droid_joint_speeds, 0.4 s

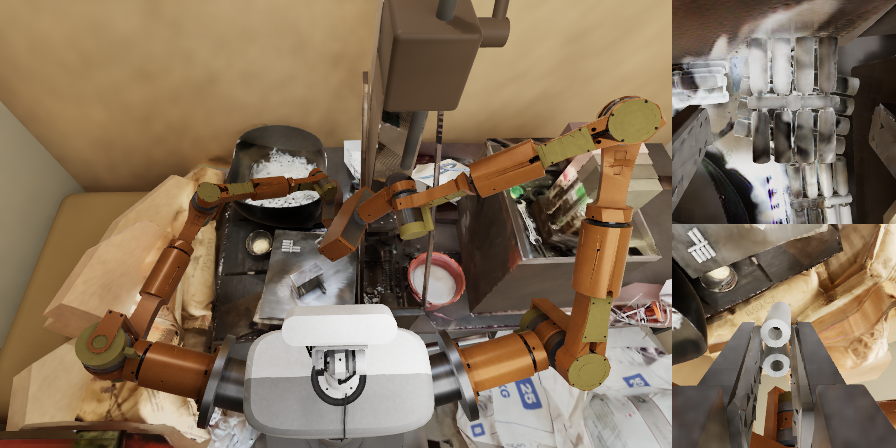R joints 47 72 150 116 113 -21 39, 280 24 482, 10 52 -85, -90 42 14, 8. L joints 2 92 14 -52 -113 52 35, 555 -35 95, -2 -29 -96, -100 8 0, 56. Camera -152 13 1286, 51 -2 -86, -3 -100 1

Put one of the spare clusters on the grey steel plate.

[0.00, 0.00, 0.00, 0.00, 0.00, 0.00, 0.00, 1.00, 0.08, 0.07, 0.02, 0.11, 0.01, -0.04, 0.05, 0.33]
